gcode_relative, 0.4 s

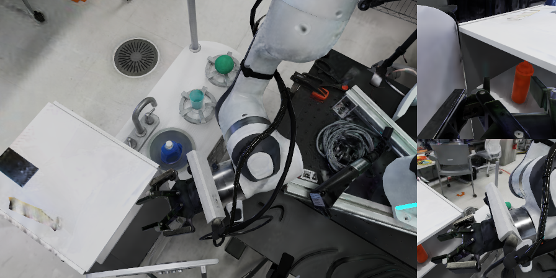R 454 404 343, 59 77 -24, 80 -61 -1, 53. Camera 283 408 1081, 20 -29 -94, -82 -57 0

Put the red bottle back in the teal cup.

G91 G1 X-0.7 Y-0.2 Z0.4 A0.0 B0.0 C-0.1 S53.1
